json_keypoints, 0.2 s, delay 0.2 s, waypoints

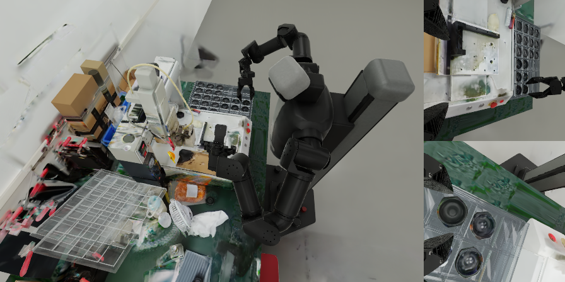R 230 -435 110, -20 45 -87, 91 41 0, 63. L 323 82 301, 0 -74 -67, -100 0 0, 92. Camera 259 670 1201, 11 -55 -83, -98 -19 0
{"right": {"points": [253.3, -488.9, 215.0, 191.9, -452.0, 110.2, 267.6, -418.4, 110.4]}, "left": {"points": [323.4, 170.7, 382.0, 267.1, 81.9, 301.3, 379.5, 81.9, 301.2]}}

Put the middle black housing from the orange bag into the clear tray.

{"right": {"points": [254.1, -489.4, 215.5, 196.3, -450.6, 110.8, 264.8, -420.3, 111.0]}, "left": {"points": [323.5, 170.8, 382.0, 267.2, 82.0, 301.4, 379.6, 81.9, 301.4]}}
